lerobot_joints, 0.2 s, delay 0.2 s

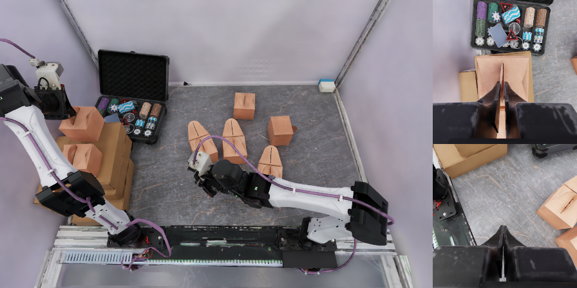R joints 69 79 52 -1 4 2, 154 78 189, 37 80 -47, 91 -42 0, 0. L joints 36 96 119 -76 26 30, 330 475 337, 69 -3 -72, -4 -100 1, 4. Camera -139 -8 952, 50 3 -87, 2 -100 -2
{"right_j1.pos": 68.8, "right_j2.pos": 78.6, "right_j3.pos": 52.1, "right_j4.pos": -1.2, "right_j5.pos": 4.0, "right_j6.pos": 1.8, "right_grip.pos": 0, "left_j1.pos": 36.2, "left_j2.pos": 96.1, "left_j3.pos": 118.8, "left_j4.pos": -75.7, "left_j5.pos": 26.0, "left_j6.pos": 29.5, "left_grip.pos": 5}

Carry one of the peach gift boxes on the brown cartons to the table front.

{"right_j1.pos": 68.8, "right_j2.pos": 78.6, "right_j3.pos": 52.1, "right_j4.pos": -1.2, "right_j5.pos": 4.0, "right_j6.pos": 1.8, "right_grip.pos": 0, "left_j1.pos": 26.2, "left_j2.pos": 95.7, "left_j3.pos": 124.5, "left_j4.pos": -78.2, "left_j5.pos": 19.6, "left_j6.pos": 20.8, "left_grip.pos": 0}
